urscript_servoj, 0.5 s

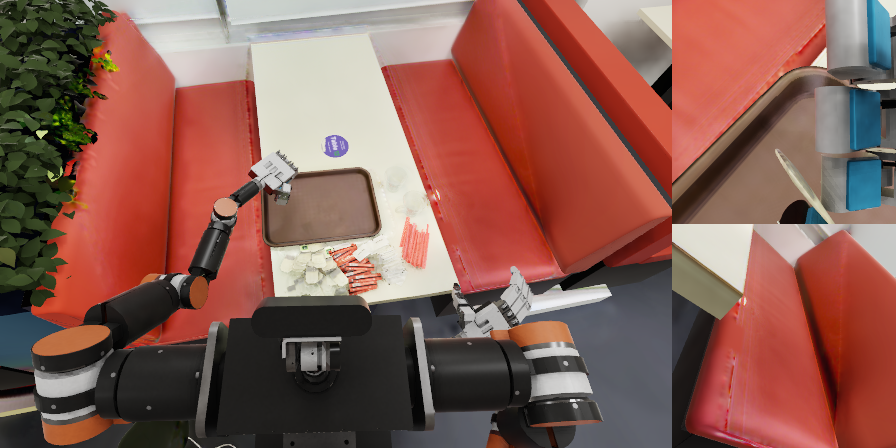R joints 87 -84 29 67 -96 -129 -30, 284 -482 63, 78 -1 -63, -1 100 -3, 142, tips -102 -34 149, -164 -200 127, -135 -219 125, -105 -237 123. L joints -129 -103 -91 43 -61 -27 -82, 661 141 60, 8 34 -94, 99 -14 3, 0, tips -98 77 127, -80 85 111, -49 89 93, -24 103 80. Camera -94 -22 1142, 50 -3 -87, -3 -100 2
servoj([1.5123, -1.4681, 0.5037, 1.1778, -1.6842, -2.2597, -0.5319]) # right
rq_move(1) # right
set_thumb([-0.102, -0.034, 0.149]) # right
set_index([-0.164, -0.200, 0.127]) # right
set_middle([-0.135, -0.219, 0.125]) # right
set_ring([-0.105, -0.237, 0.123]) # right
servoj([-2.2564, -1.8016, -1.5948, 0.7556, -1.0647, -0.4698, -1.4368]) # left
rq_move(255) # left
set_thumb([-0.098, 0.077, 0.127]) # left
set_index([-0.080, 0.085, 0.111]) # left
set_middle([-0.049, 0.089, 0.093]) # left
set_ring([-0.024, 0.103, 0.080]) # left

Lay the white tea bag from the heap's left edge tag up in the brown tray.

servoj([-2.2771, -1.8362, -1.6682, 0.5971, -1.2858, -0.3913, -1.1563]) # left
set_thumb([-0.098, 0.077, 0.128]) # left
set_index([-0.081, 0.086, 0.112]) # left
set_middle([-0.049, 0.089, 0.092]) # left
set_ring([-0.024, 0.103, 0.081]) # left
